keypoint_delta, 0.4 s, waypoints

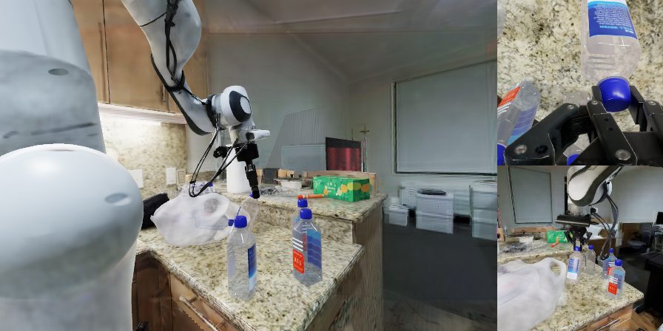R 19 118 664, 17 99 1, -1 -1 100, 31. Camera 319, 0 4 100, 100 4 0

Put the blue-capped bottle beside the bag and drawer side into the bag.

R593534573376489544381488483
